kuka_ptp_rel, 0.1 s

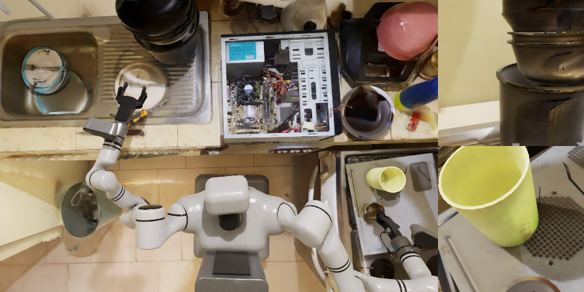R joints -56 85 -30 -64 -84 -97 124, -41 -570 -5, 54 -4 -84, -44 -87 -24, 6. L joints -1 -108 43 122 108 74 -151, 430 326 164, 94 -24 -25, -25 -97 -2, 62. Camera 151 -2 1083, 8 4 -100, -2 -100 -4

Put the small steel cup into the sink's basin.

R: PTP_REL {A1 -0.74, A2 -1.61, A3 0.79, A4 -0.20, A5 1.22, A6 -1.82, A7 1.35}
R: GRIP(0.0)
L: PTP_REL {A1 1.30, A2 0.65, A3 -0.74, A4 0.41, A5 -2.76, A6 0.95, A7 1.46}
L: GRIP(23.6)
